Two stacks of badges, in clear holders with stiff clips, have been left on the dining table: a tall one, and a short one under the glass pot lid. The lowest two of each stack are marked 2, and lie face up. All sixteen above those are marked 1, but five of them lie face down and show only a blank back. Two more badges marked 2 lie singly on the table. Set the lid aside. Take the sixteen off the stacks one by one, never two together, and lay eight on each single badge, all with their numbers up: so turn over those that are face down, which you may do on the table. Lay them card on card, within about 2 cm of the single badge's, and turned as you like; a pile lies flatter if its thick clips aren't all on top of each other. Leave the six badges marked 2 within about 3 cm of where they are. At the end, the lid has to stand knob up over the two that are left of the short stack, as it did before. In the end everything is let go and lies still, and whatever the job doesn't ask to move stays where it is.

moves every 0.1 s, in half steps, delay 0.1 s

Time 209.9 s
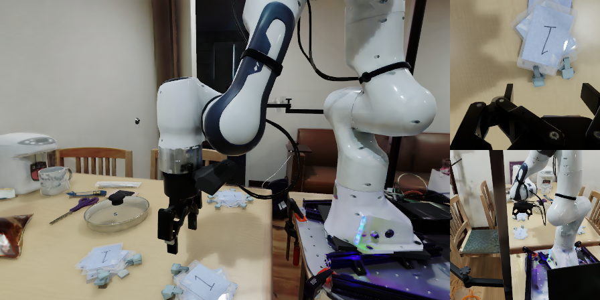C514 R477585365500600499469499405088e556436384

R498506502
R498506502
hold
hold
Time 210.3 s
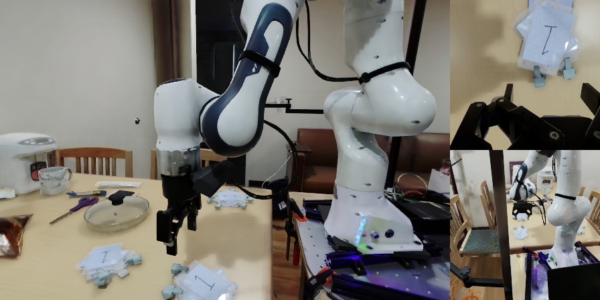C514 R477586365501600500469500405088e555436384

hold
hold
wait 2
R494514501502490504460
R486530503505482506460
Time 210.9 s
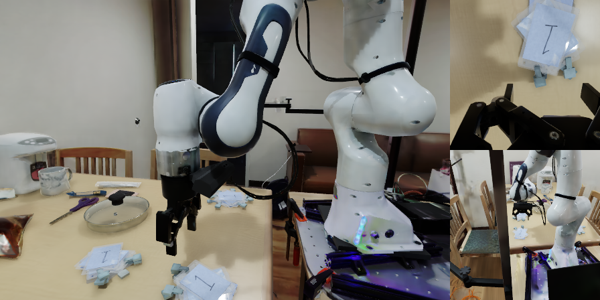C514 R477586366500600501470501405080e553437383

R475554506507470509460
R463574507507462513460
R465574505505466512467
R470568503503472510477
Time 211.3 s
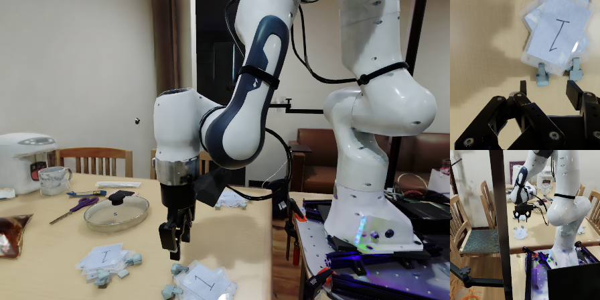C514 R474593367497600504483504402047e549440382

R478554500501482506486
R480540498499488506500
R484526497499492506500
R486516497499494506500
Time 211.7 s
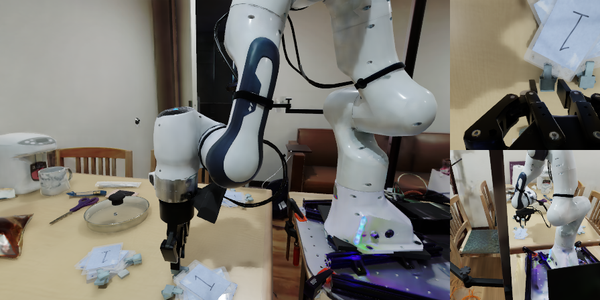C514 R473600368495600505488505401033e543444380

R490510495500496504500
R490508495498496504500
R492506495498496504500
R492508495
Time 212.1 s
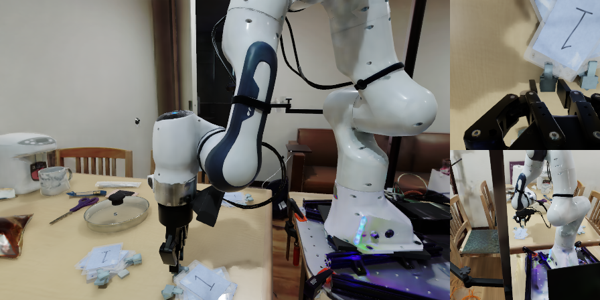C514 R472601368495600506489505401033e541445379

R494506496
R494506496498496504500
R494506496498496504500
R494504496498496504500
R494504498
R498504498
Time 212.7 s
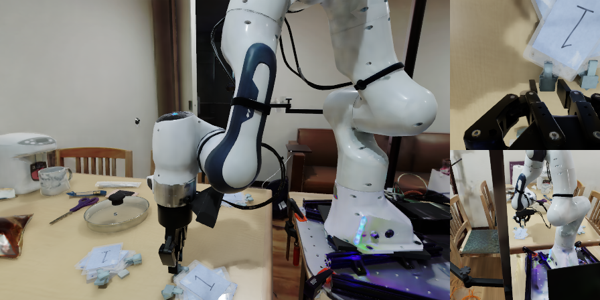C514 R471601367494600505490505401033e541445379

hold
hold
hold
hold
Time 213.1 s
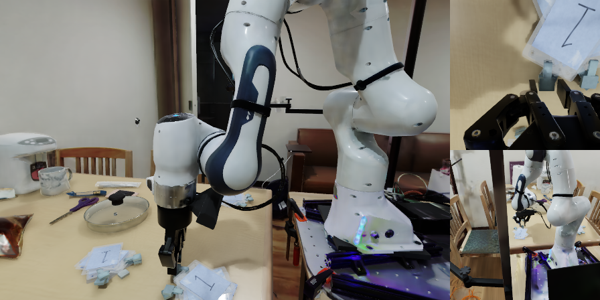C514 R471602367494600505491505400033e540446379

hold
R502498500498502500467
R502498500498502500467
R502498500500502500470
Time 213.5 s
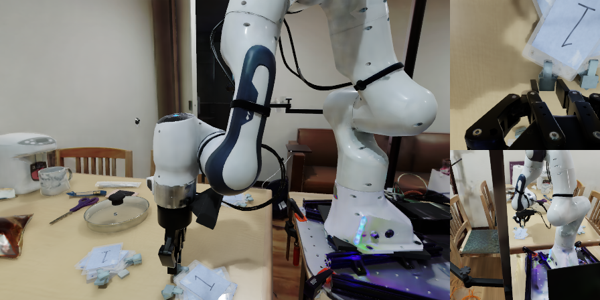C514 R471602367494600505491504401021e541445379

R502498500500500500479
R502498500500500500480
R502498500500500500480
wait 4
R502480500
R502462500
R502444528500510500490
R503432556498522500490
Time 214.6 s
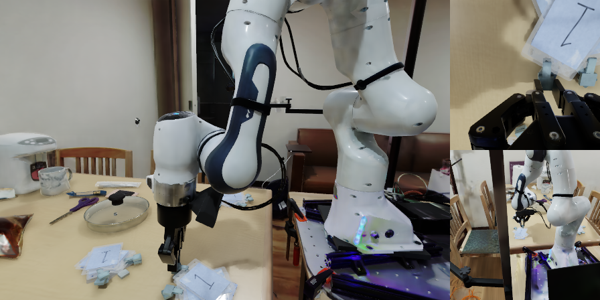C514 R470599367492600504490504401020e542444380

R507442609498540498490
R508456649496554496490
R509470675497564494490
R509480683495570494490
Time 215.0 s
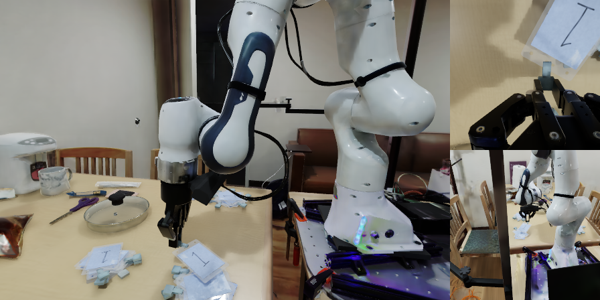C514 R469593385492600504468501405020e546441386

R507484681495570494490
R505484677495570494490
R502486673495568494490
R496488672492570495490
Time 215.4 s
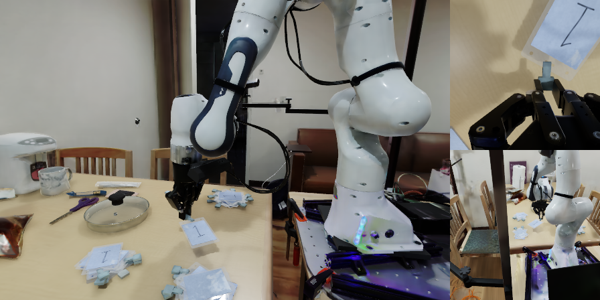C514 R471591414494600504437500422020e547440394

R489494674492568495490
R487502676493568493490
R483514677495566494490
R481522679495564492490
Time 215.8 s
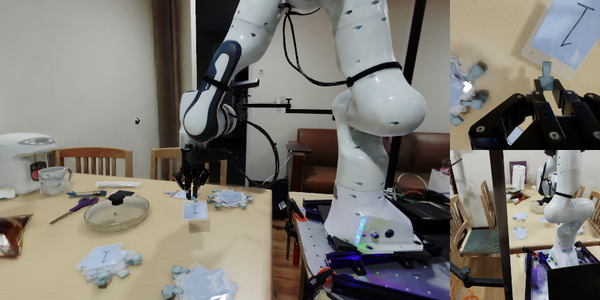C514 R472589445495600503413497451020e545442403

R479530679495564492490e434560565
R477534681495562492490e432568571
R477534683495562492490
R475536681493560493490
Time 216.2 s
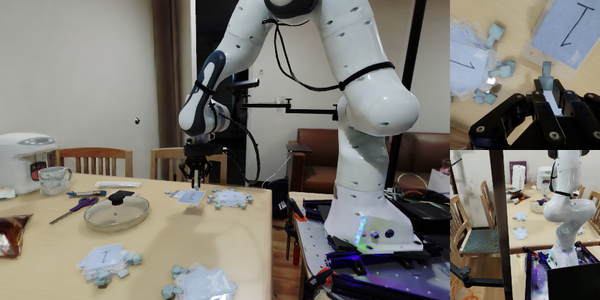C514 R472591468497600503403498476020e539448411

R474534664493556493490
R474532648495550494490
R475536612495538494490
R475540580497530494490
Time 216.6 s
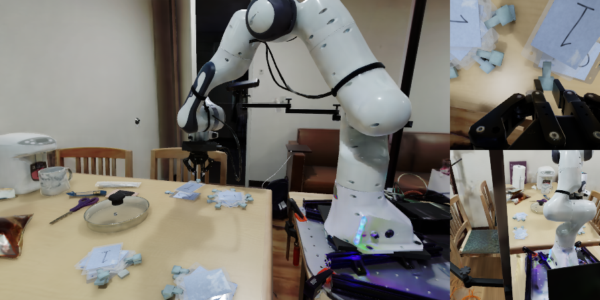C514 R471594492498600502400498501020e534456420

R478548546497518494490
R480552522497512494490
R483548509497508494490
R486540503496506496490
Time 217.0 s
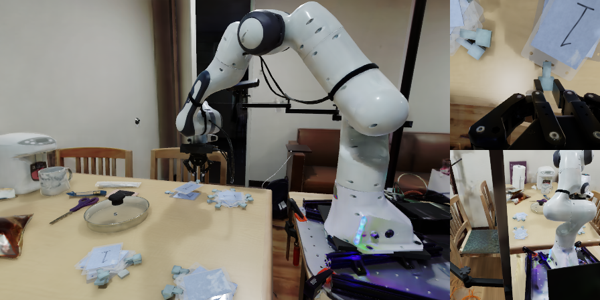C514 R470600497499600502400499507020e530462424

R486532501496504496490
R486524501
R486518501
R486514501
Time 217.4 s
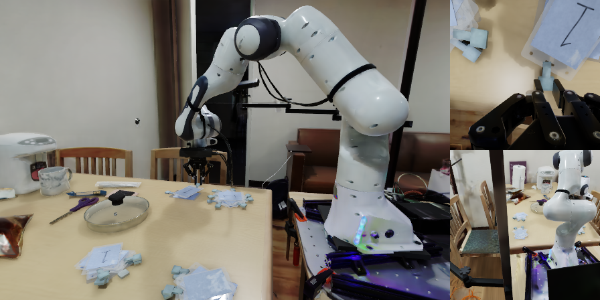C514 R470603497500600501400500508020e528464424

R488512501
R488510499
R488510499
R488510499
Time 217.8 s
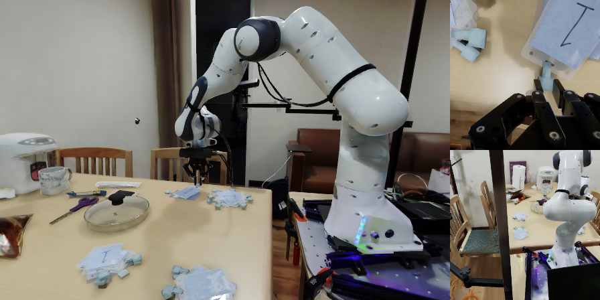C514 R470603498500600502400500508020e528465424

R490510499
R494508499
R498504500
hold
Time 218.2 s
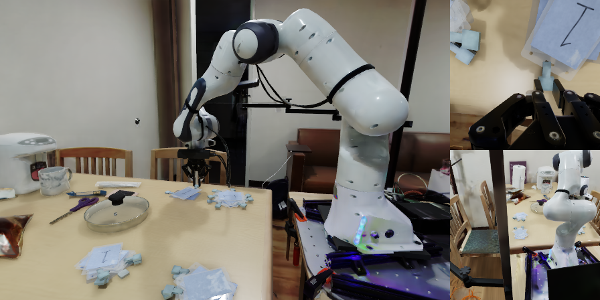C514 R468604498501600500400501509020e527467425

hold
hold
hold
hold
